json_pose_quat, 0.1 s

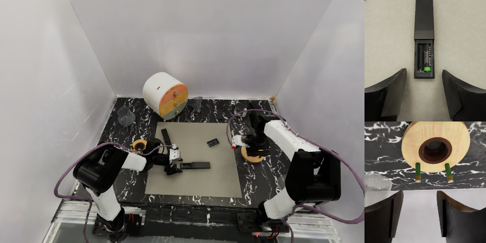R 297 -362 107, 6 -14 -99, 100 -1 6, 54. L 258 37 23, 2 -91 -40, -100 -2 -1, 56. Camera -81 8 817, 62 2 -78, -1 -100 -3
{"right": {"position": [0.297, -0.362, 0.107], "rotation": [0.070, 0.711, 0.699, -0.027], "gripper": 0.054}, "left": {"position": [0.258, 0.037, 0.023], "rotation": [0.379, 0.596, -0.589, 0.393], "gripper": 0.056}}

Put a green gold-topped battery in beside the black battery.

{"right": {"position": [0.289, -0.370, 0.084], "rotation": [0.061, 0.702, 0.707, -0.062]}}
